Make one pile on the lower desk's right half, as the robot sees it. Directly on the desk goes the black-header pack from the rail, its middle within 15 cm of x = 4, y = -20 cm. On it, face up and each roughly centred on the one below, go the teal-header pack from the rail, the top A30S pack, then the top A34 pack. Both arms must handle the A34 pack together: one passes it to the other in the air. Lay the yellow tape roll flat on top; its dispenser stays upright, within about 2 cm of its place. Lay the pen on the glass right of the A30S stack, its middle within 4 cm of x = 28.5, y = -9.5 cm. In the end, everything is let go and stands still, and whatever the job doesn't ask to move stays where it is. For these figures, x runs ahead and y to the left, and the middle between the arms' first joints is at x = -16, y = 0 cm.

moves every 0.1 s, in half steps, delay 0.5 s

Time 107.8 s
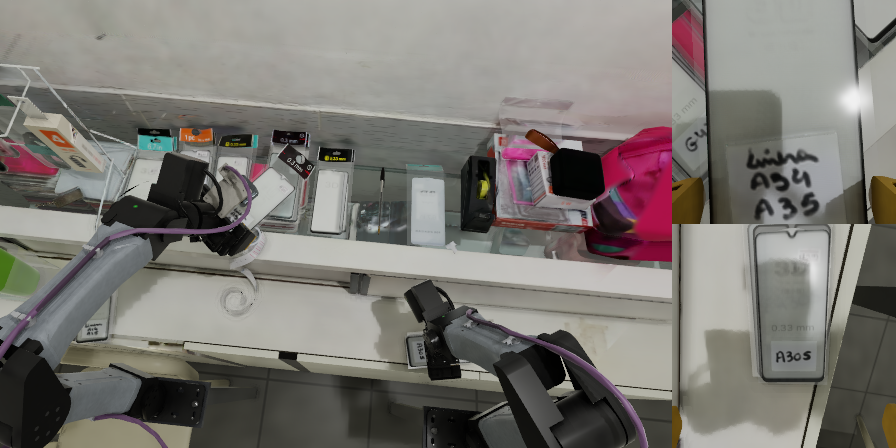C569 R557733277520598501506500400093 L454690329535588533567501425074

R498434492491492505500 L560498471497528495500
R498436488489492504500 L560498471497528495500
R499434482487492505500 L561498470497530495500
R495416487489492509500 L578498463498536497500
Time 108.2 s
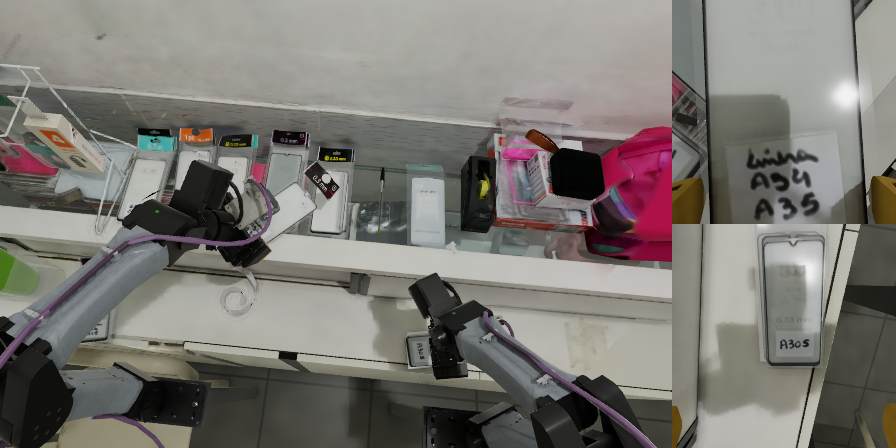C569 R557723278520598502506501400093 L462691325538589527557501418074

R493432492491492509500 L560498469496528497500
R491434489489492509500 L549502473496526497500
R492432486488492507500 L539506476496524497500
R489414492490492510500 L546512472496528497500
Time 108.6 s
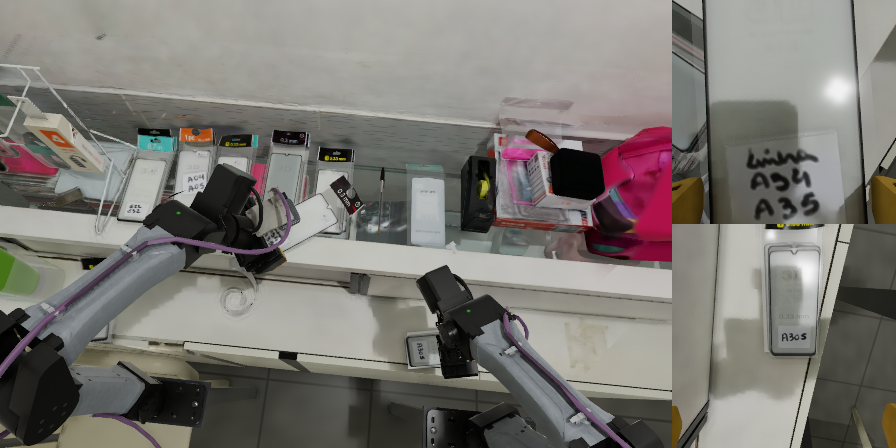C569 R558712278520598502508501400093 L471691321541588522545501411074

R490434494493492508500 L538508474495524496500
R479438500491492509500 L530514481495516496500
R471440505490490510500 L524520486497510495500
R460426522491490512500 L527528487497508495500
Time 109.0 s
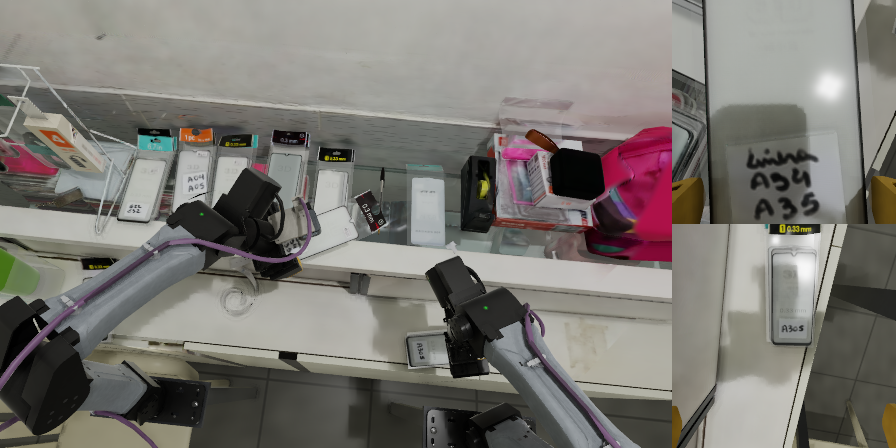C569 R558699278518598501510500400093 L480692318544588516532501405074

R466452517490490510500 L524524489499506494500
R455472523487490510500 L520518491499506494500
R441484530485488511500 L514512492499504494500
R425480551488488511500 L514510492499504494500
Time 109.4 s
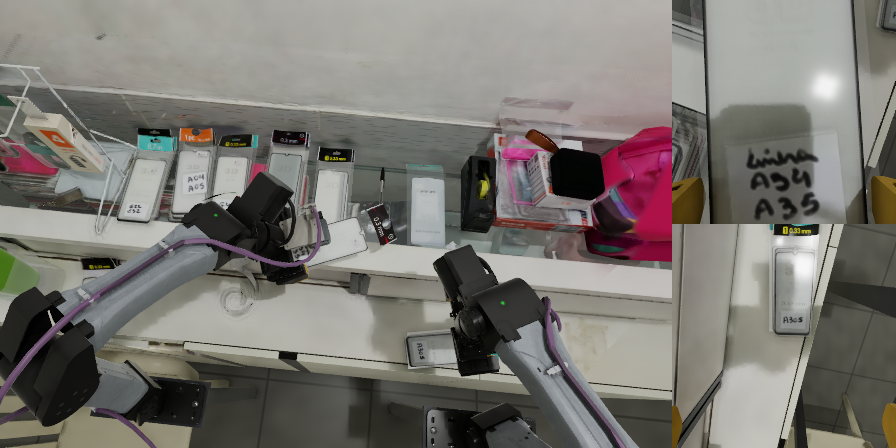C569 R557687280515599503511501401093 L483694316544589511525500403074

R438486541492490511500 L513510490499504494500
R438496541492494511500 L511512491497504495500
R435502543492494511500 L509510491498504497500
R421506560492494511500 L509504495
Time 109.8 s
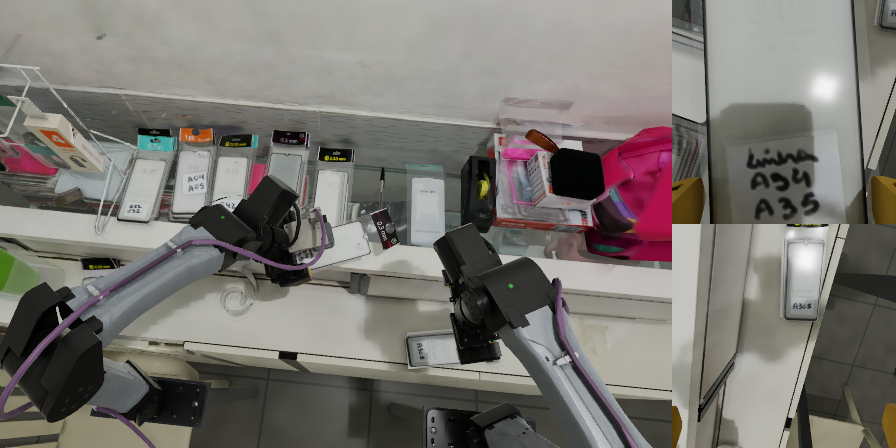C569 R553680285513599501513499401093 L485696315544589511524500403074

R434508546494496510500 L505502497
R434508546495498512500
R428508552495498512500
R417508565496496514500
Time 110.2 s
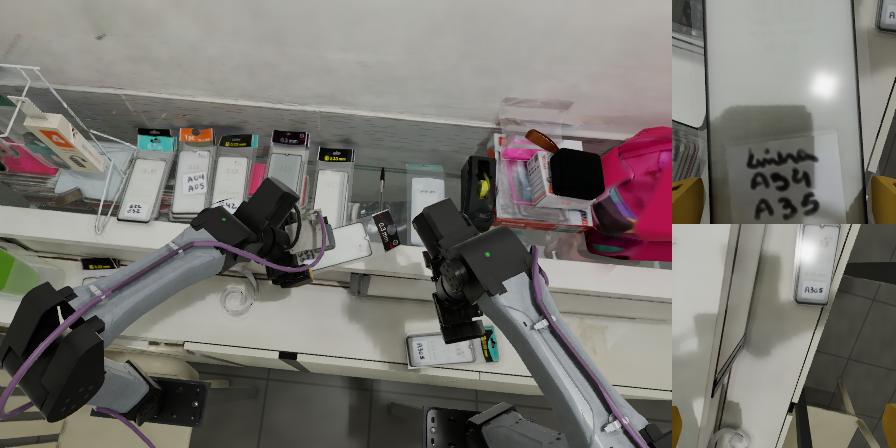C569 R546677291511599501517499401093 L486697315545588510523500403074

R432512547494496510500
R434514542492496511500
R428512547492496511500
R420512554492494511500
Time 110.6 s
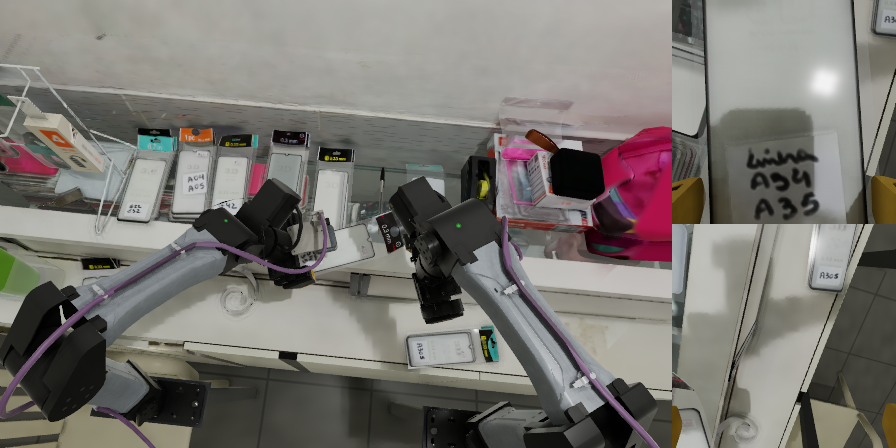C569 R538677299509600500519498402093 L487697314547588510522499402074

R423522547490494510500
R434528534490494510500
R444528527489496509500
R451526518491496508500
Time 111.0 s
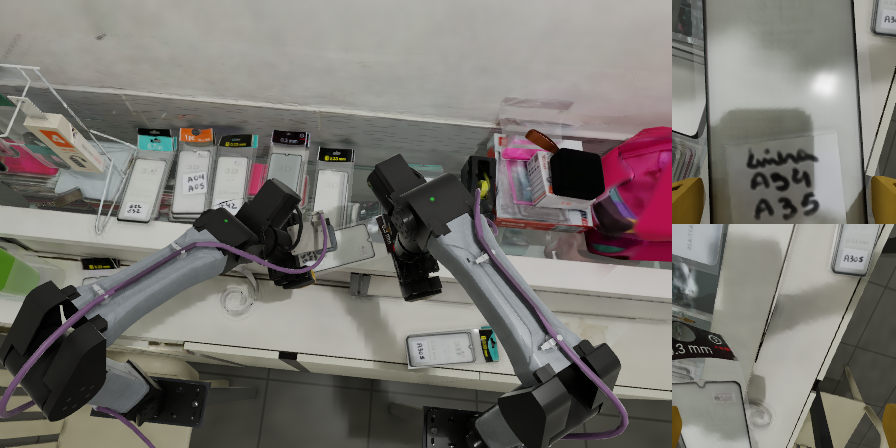C569 R529677309506600501521500402093 L487697314547588510522499402074

R458530514491496508500
R465534511492498507500
R466534510492498507500
R466534512492498507500
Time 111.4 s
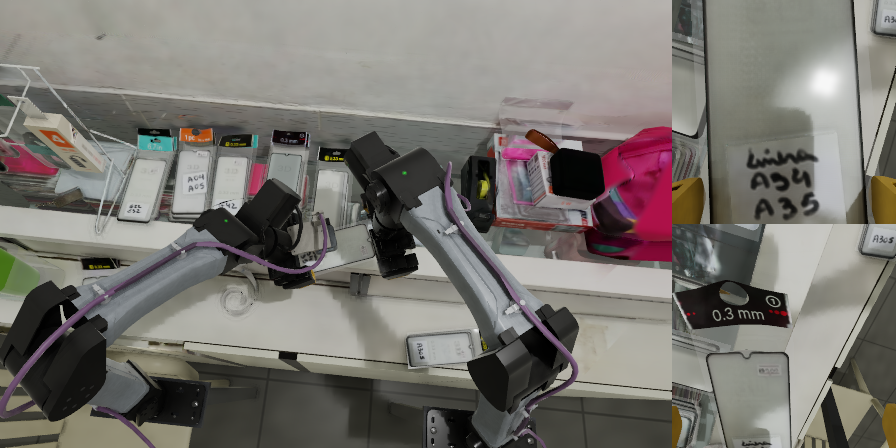C569 R521678317503600501523500403093 L487697314547588510522499402074

R463534516495498507500
R462534519495498507500
R462534519495498507500
R461530517498498508500
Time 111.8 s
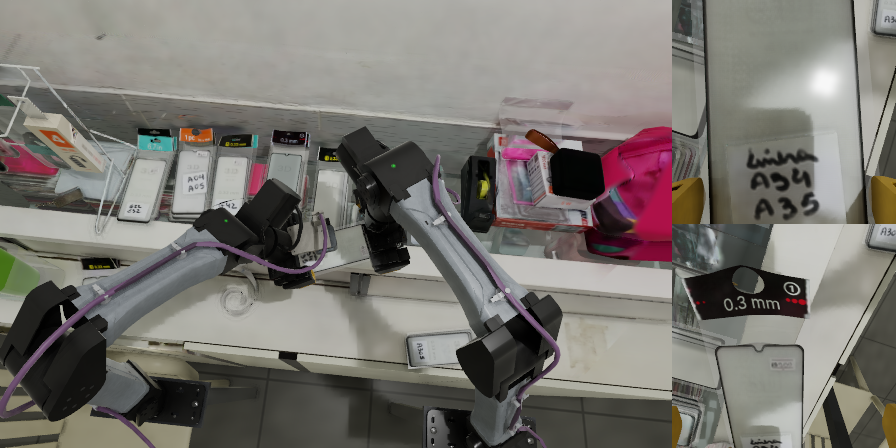C569 R519680319503600499523499403093 L487697314547588510522499402074

R466526512498498508500
R467522511498498508500
R467522511498498508500
R467522511498498508500
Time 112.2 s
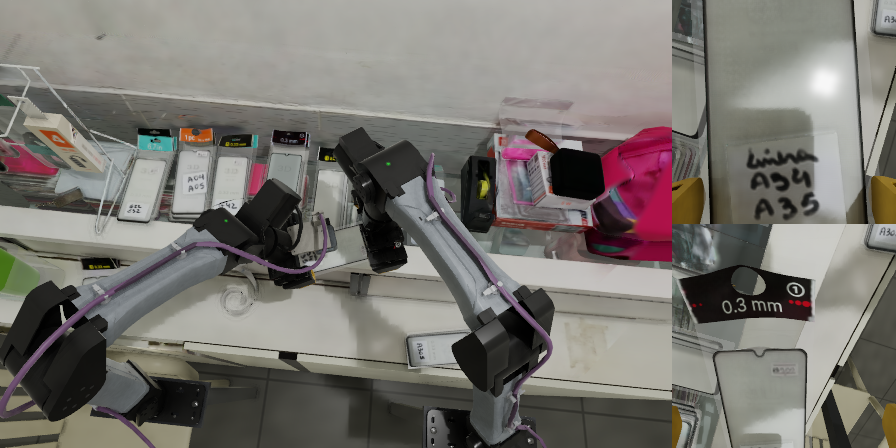C569 R518682320504600498523497403093 L487697314547588510522499402074

R467522511498498508500
R472520511498498508500
R480512509501500506500
R489502509
R496496505
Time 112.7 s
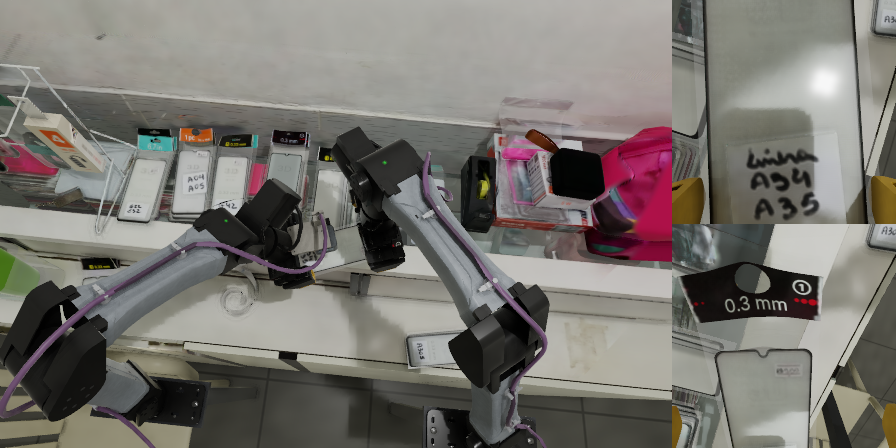C569 R517683320504600497524496403093 L487697314547588510522499402074

hold
hold
hold
hold
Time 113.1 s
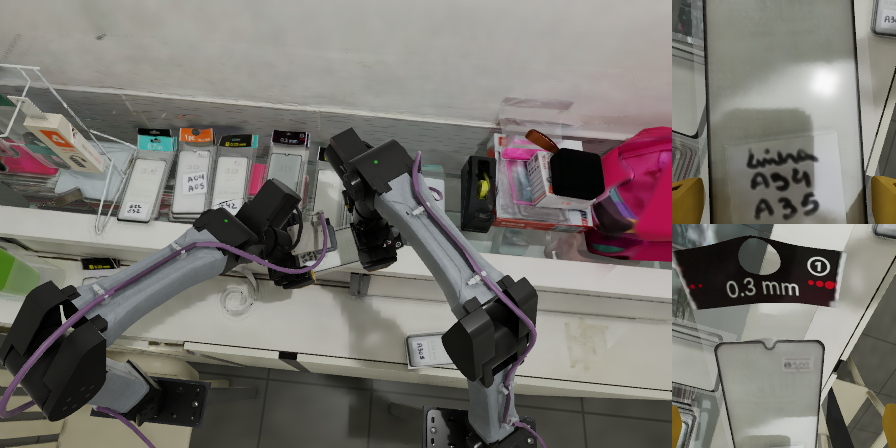C569 R514686321501600496524496403093 L487697314547588510522499402074

R494516501
R487532501
R481546499
R484556495496498497500
R491550496
R496546497
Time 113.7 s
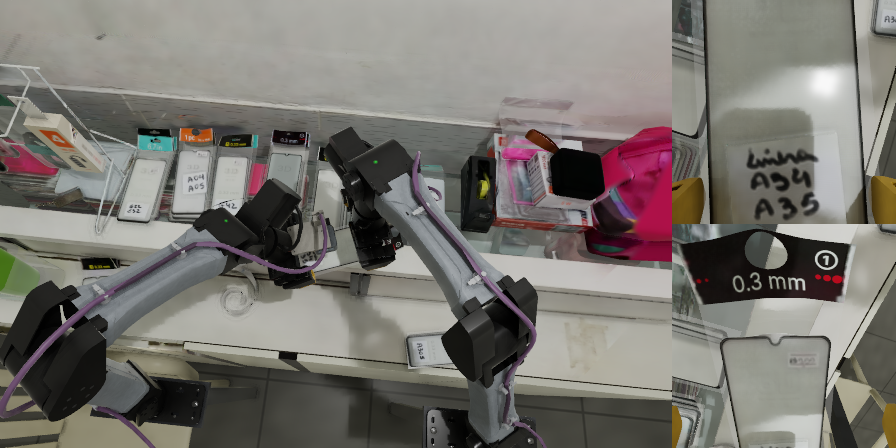C569 R513686322500600497524497403093 L487697314547588510522499402074

R500544496
R501542493
R502536492
R505536493
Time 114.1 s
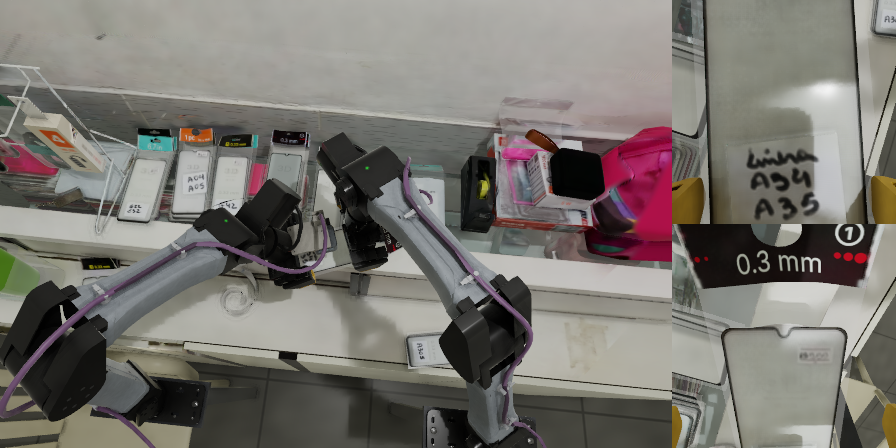C569 R510690322499600498525499403093 L487697314547588510522499402074

R507538492494500497500
R506538490494500497500
R506536490494500497500
R507534492495500496500
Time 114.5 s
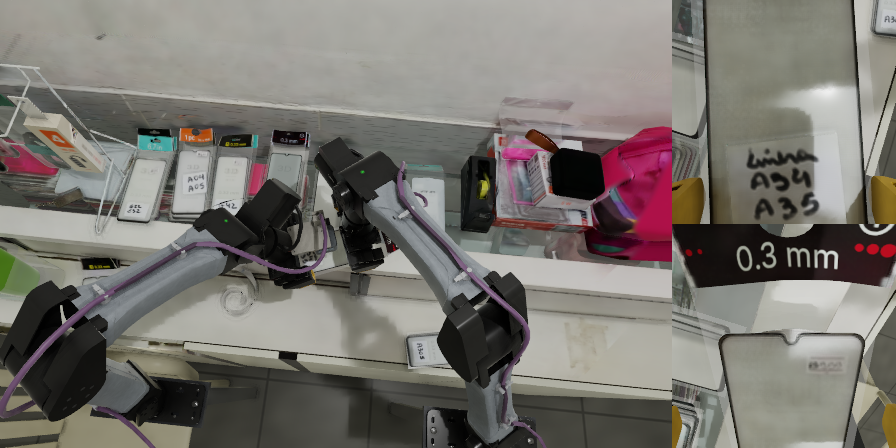C569 R509693323499600499525499403093 L487697314547588510522499402074

R507530492495500496500
R509526491494500497500
R508524489494500497500
R508522489494500497500
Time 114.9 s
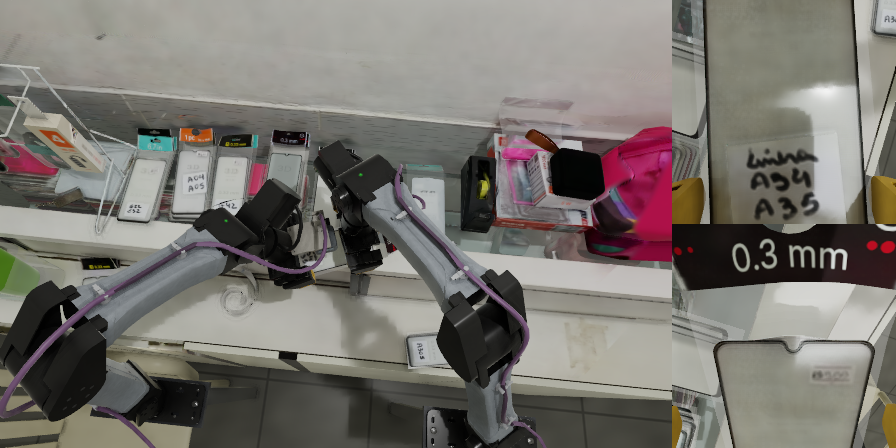C569 R509695323499600499525499403093 L487697314547588510522499402074

R509522488493500495500
R509522488493500495500
R508518489494500497500
R507514492
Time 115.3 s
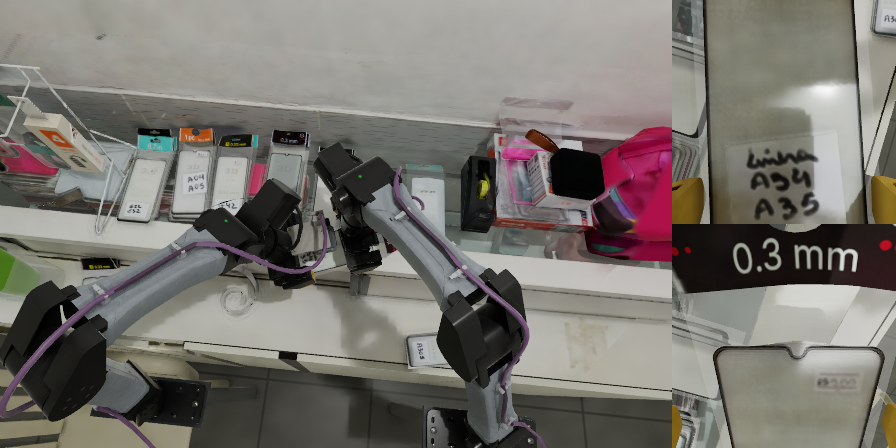C569 R509697323498600500525500403093 L487697314547588510522499402074

R503506496
hold
hold
hold
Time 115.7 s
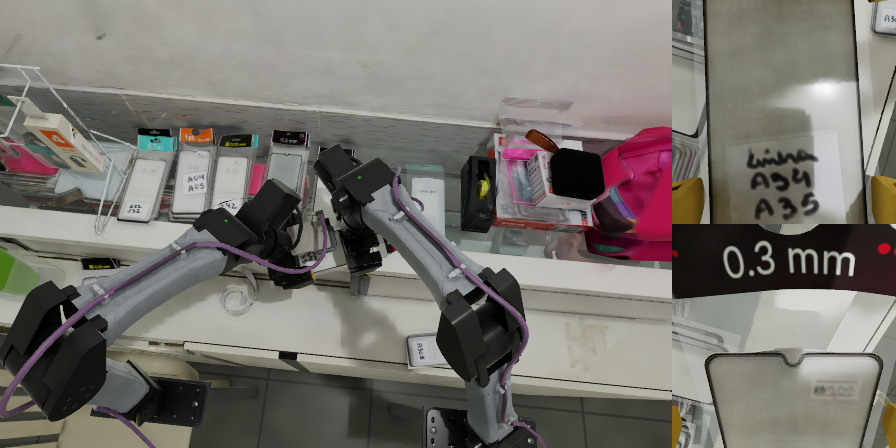C569 R509699322500600497525498403093 L487697314547588510522499402074

R501500502502500499494
R501500502502500499494
R501500502500500500489
R501500502500500500489
R500500500500500500489
R500498500500500500489
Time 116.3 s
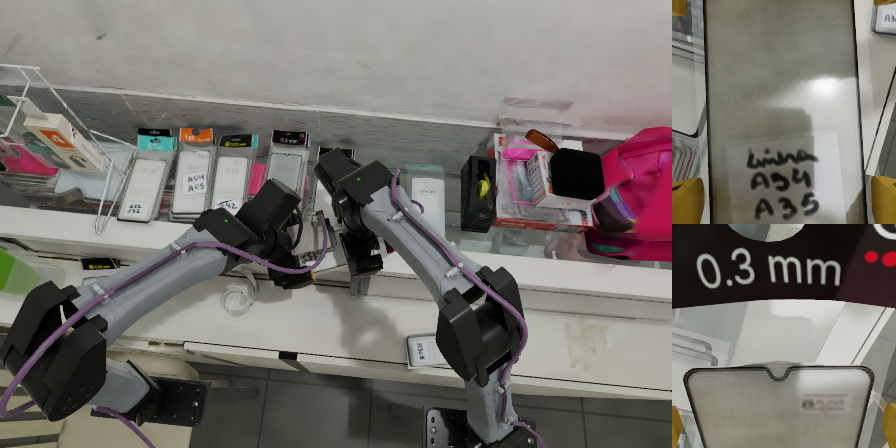C569 R510700321500600496525496403091 L487697314547588510522499402074

R502498499500500500489
R500498500500500500490
R500498500500500500494
R500498500500500500494
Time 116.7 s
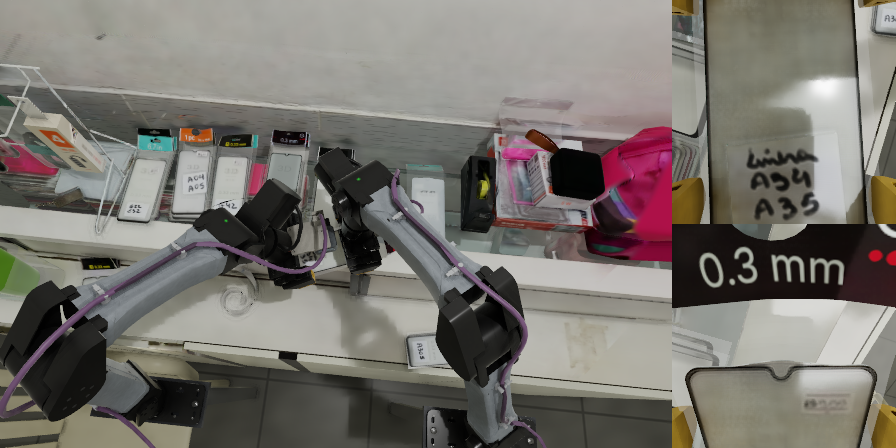C569 R510700321500600497525497403075 L487697314547588510522499402074

R500498500500500500494
R500498500500500500504
R500498500
R502498499
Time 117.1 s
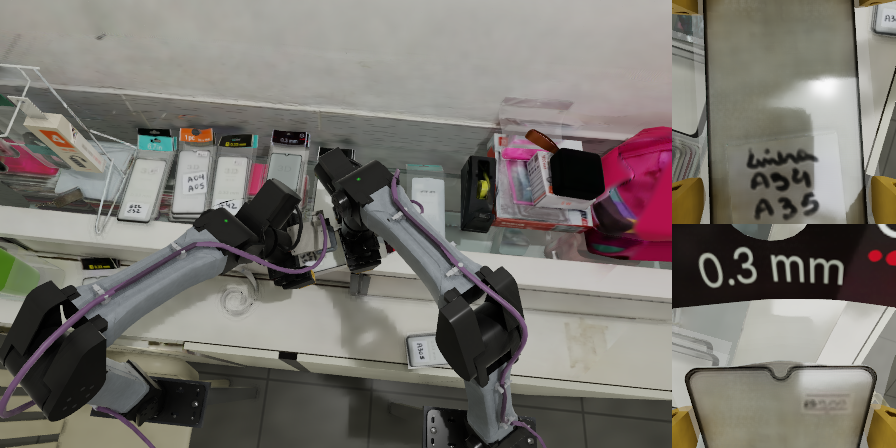C569 R510700321500600497525497403074 L487697314547588510522499402074

R500498500 L500500500499500498519
R500500500 L500500500499500498519
L500500500500500500512
R500498500
R500500500 L481488495
R500500500 L460478490
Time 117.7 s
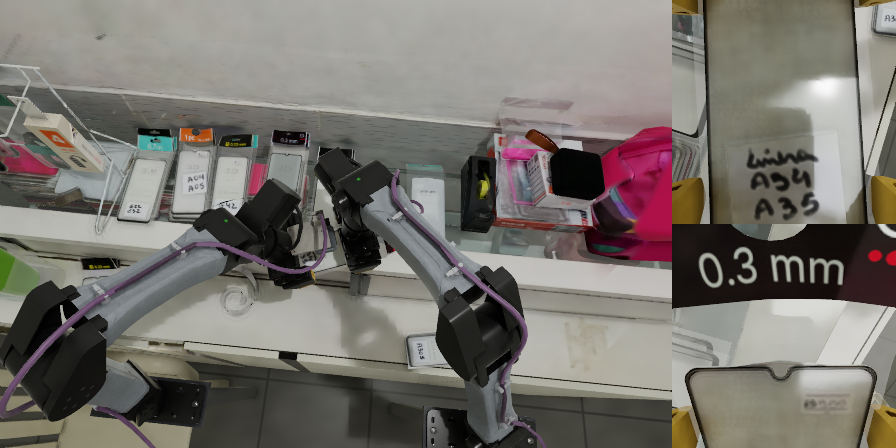C569 R510700321500600497525497403074 L487697314547588510522499402080

R500500500 L437464482
L424444483
R500498500 L428436483503502494500
R512498493 L430440477502504495500
R522498486 L429448471498506497500
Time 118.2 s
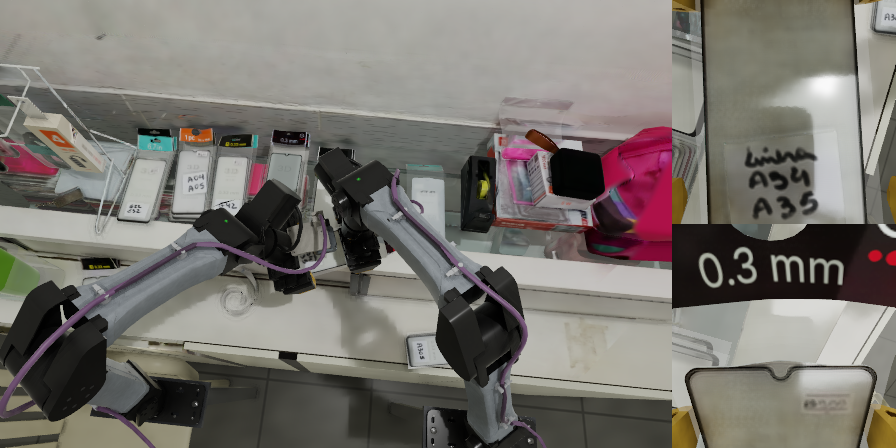C569 R510700321500600497525497403074 L485699313545589508522498402092

R530498481 L425452469498506497500
R546486472504502503500 L429452467498508497500
R560466471510504506500 L432454465498508497500
R552458478514502508500 L452464467498508497500
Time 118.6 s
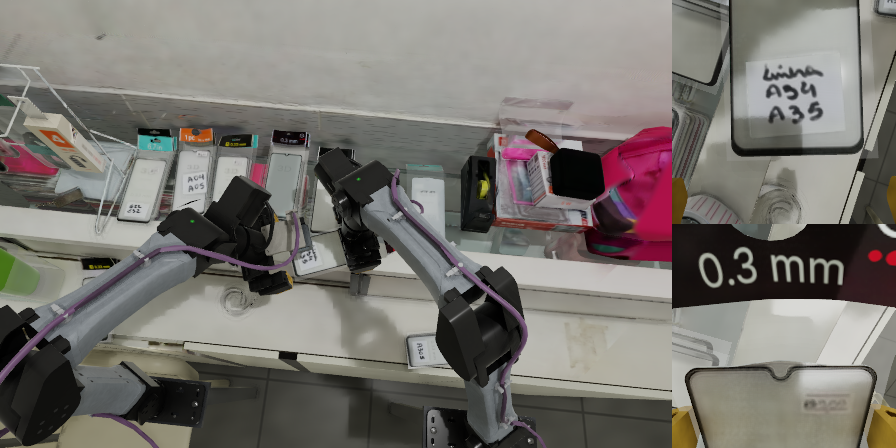C569 R510700321500600496525497403074 L473691313545588511524500403092

R552462478514502508500 L474474473498508497500
R556472473513500507500 L494480481499508494500
R569478464510500506500 L499482487499506494500
R550476479510500506500 L501482490501504493500
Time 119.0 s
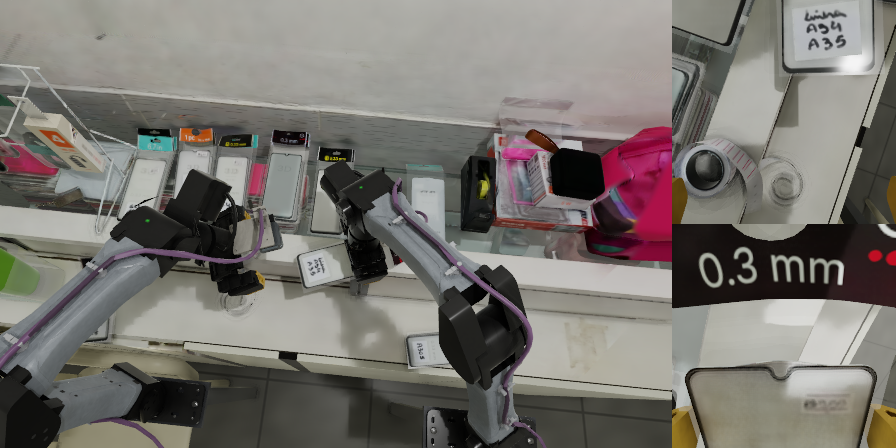C569 R517704314504599490523490403074 L461686311545589511525500403092

R548474480512498505500 L501482493502502495500
R553478475512498505500 L502482495502502495500
R570482461509500504500 L503482496502502495500
R553480475509500504500 L502484499
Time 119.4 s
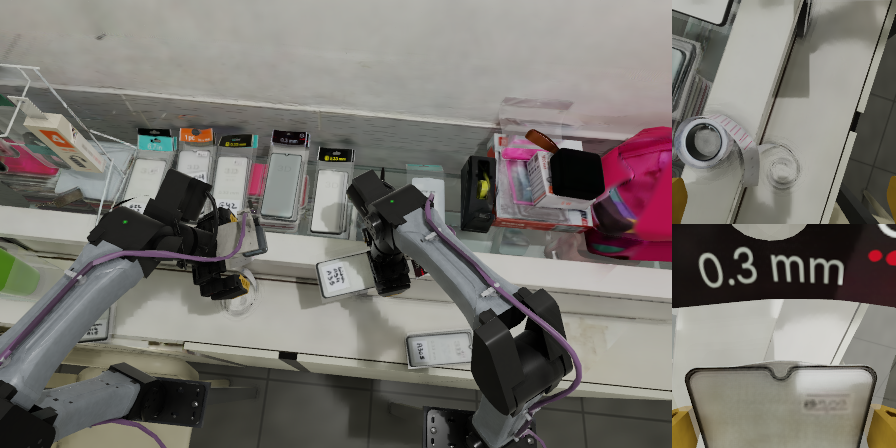C569 R525702309502600492521491403074 L458684309545589509523499403092

R551480476512498505500 L503488501
R556484469509498504500 L502490503
R572486457508500502500 L503492505
R552482471508498502500 L501492506
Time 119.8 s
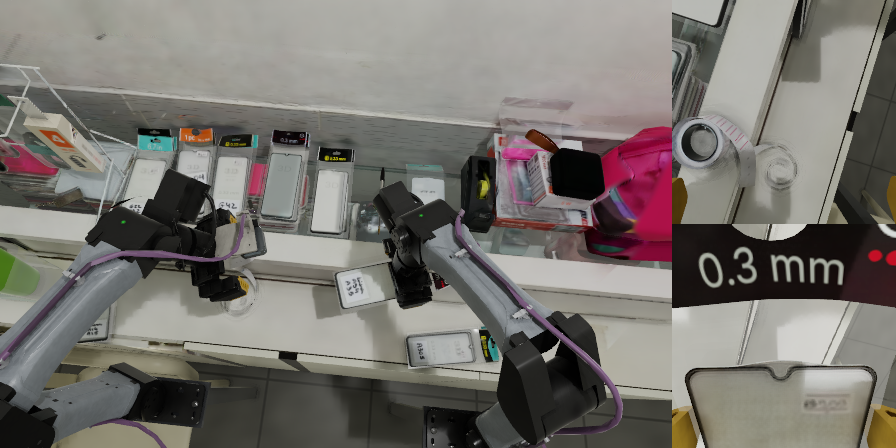C569 R536701302502600492518492402074 L458684308546588508521498402092

R550484470508496502500 L500496504
R557488463505496502500
R575490449505500502500
R555488463505498502500
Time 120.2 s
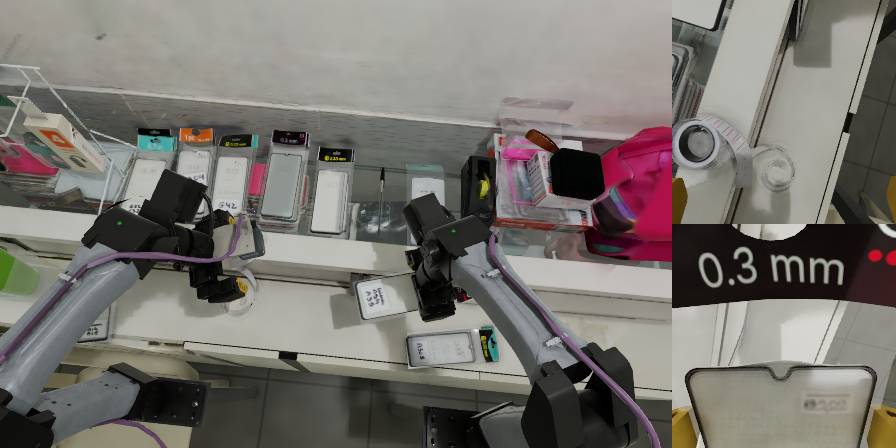C569 R545700297500600493515493401074 L458683307547588508521498402092

R551494460505496502500
R557502454
R572508441500498500500
R553500459
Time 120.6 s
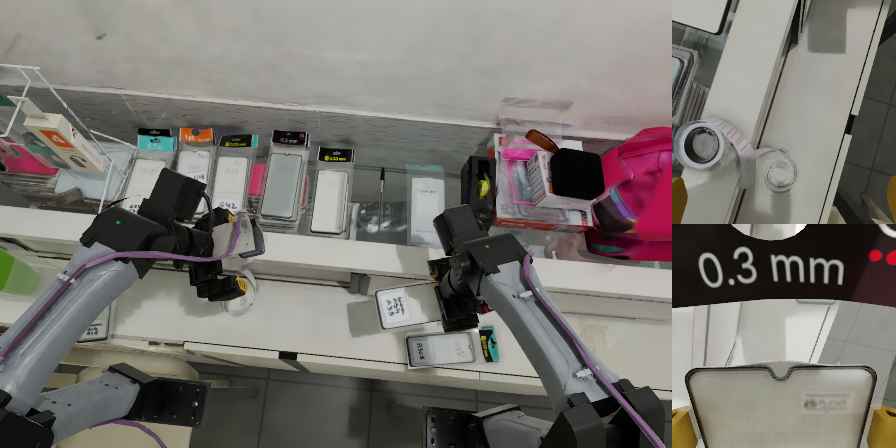C569 R555699292499600495513495401074 L458682308547588509521498402092

R542516465503494501500
R543536462502494499500
R552550457
R538562479508498498500
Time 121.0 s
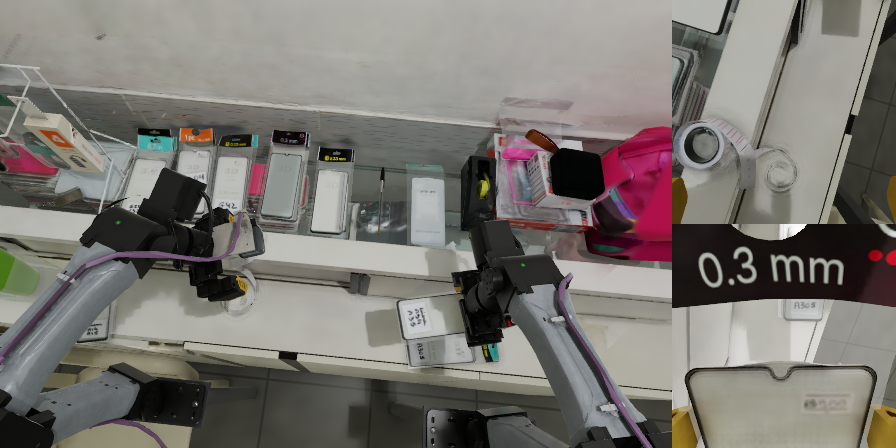C569 R565699286499600496510496401074 L458682308547588509521498402092

R523570501512496498500
R514580513514496497500
R513558520514496497500
R511562524514498497500
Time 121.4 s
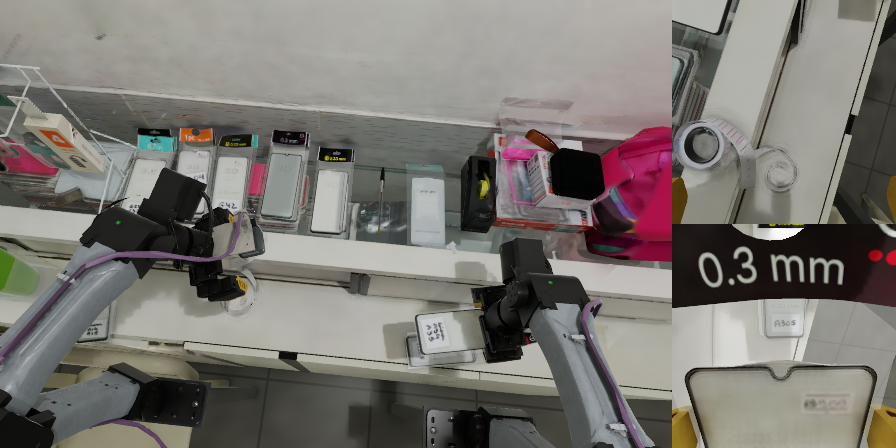C569 R572705278497600491507491401074 L458682308547588509521498402092

R510568526516500496500
R509586520512502498500
R508562518512500498500
R509560529516500496500
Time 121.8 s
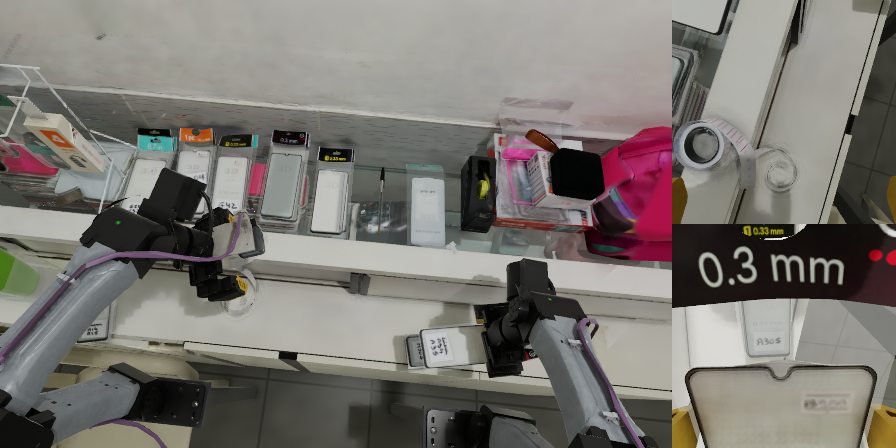C569 R574716274497599490508491401074 L458682308547588509521498402092

R509566532516500496500
R506584524512500498500
R506562519512500498500
R508560527516500496500
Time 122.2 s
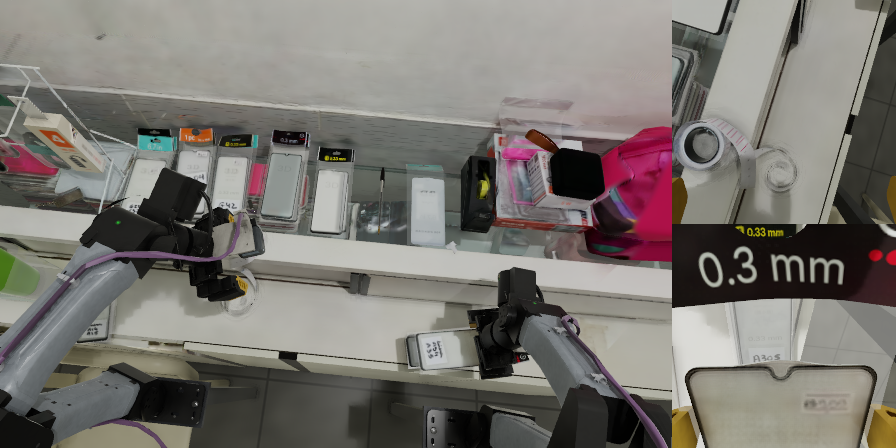C569 R574727274497599490507490401074 L458682308547588509521498402092

R510564534519500496500
R506582524514500497500
R506558519514500497500
R508550527516500496500
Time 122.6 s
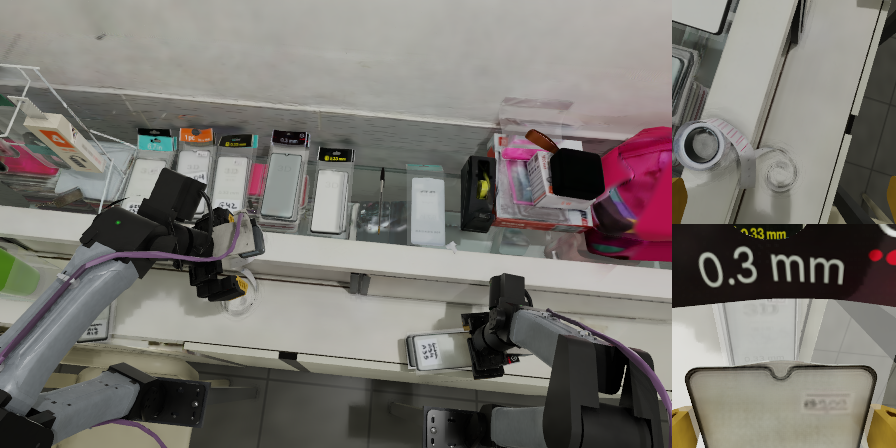C569 R574740274496599489507489401074 L458682308547588509521498402092

R509544532518500495500
R506548524512500498500
R506540524512500498500
R507528528514500497500
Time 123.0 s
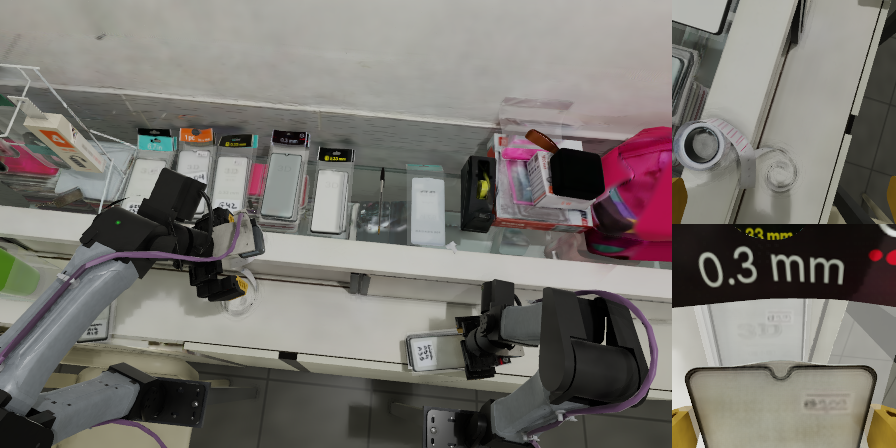C569 R574749274497599490507490401074 L458682308547588509521498402092

R509522532514500497500
R508518530512500498500
R507518526510500497500
R506516519510500497500
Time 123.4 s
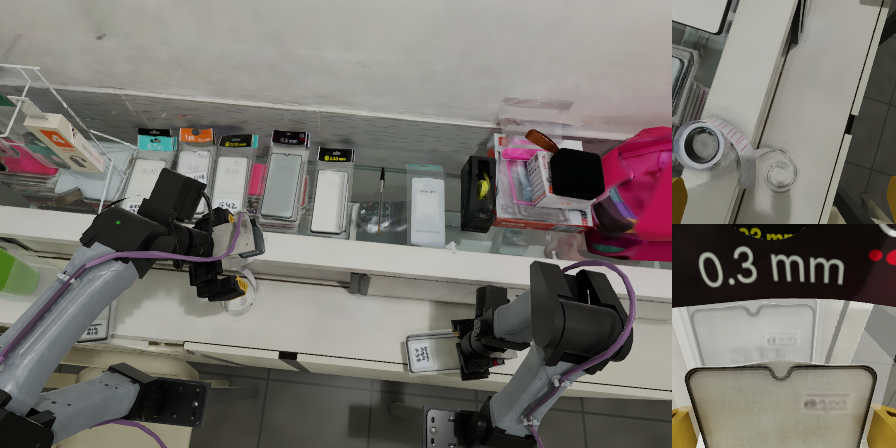C569 R574757274497600491507491401074 L458682308547588509521498402092

R505516518508500498500
R504516516508500498500
R505512518508500498500
R505506518508500498500
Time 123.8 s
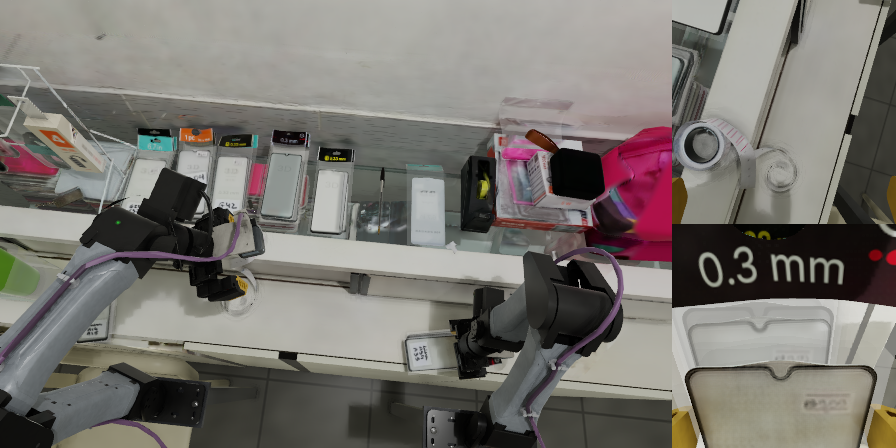C569 R574762276497600494507494400074 L458682308547588509521498402092

R505502518508500498500
R506500515506500499500
R504500511
R503500510
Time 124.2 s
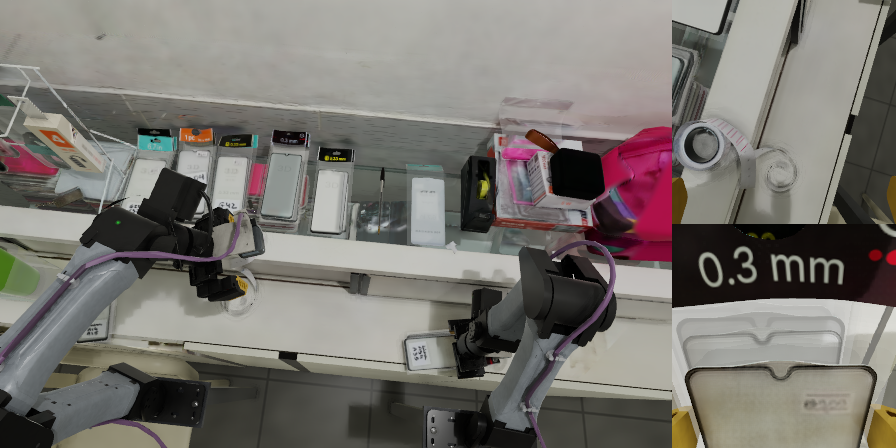C569 R574765276497600494507494400074 L458682308547588509521498402092

R505500509
R504500507
R502500503
hold
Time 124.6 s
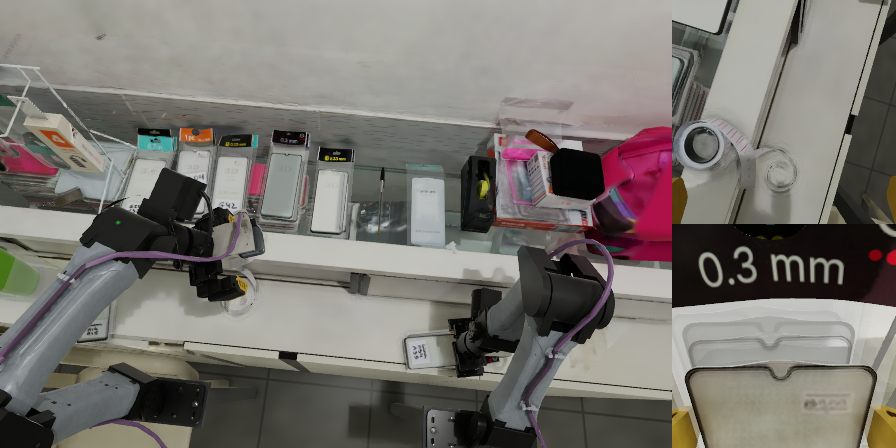C569 R575765277498600495507496400074 L458682308547588509521498402092

hold
hold
hold
R499500498500498500520
